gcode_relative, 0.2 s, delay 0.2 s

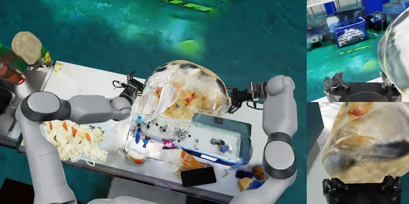R 614 -249 62, -7 62 -78, 97 23 10, 88. L 691 145 29, 85 -13 -51, -25 -95 -18, 87. Camera 127 -38 1182, 35 8 -93, 22 -97 0

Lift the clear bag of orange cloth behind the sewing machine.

T1 G91 G1 X-0.2 Y-12.3 Z0.1 A-0.6 B-0.4 C0.0 S87.8
T2 G91 G1 X-0.9 Y11.1 Z-0.3 A0.0 B0.0 C0.0 S87.8
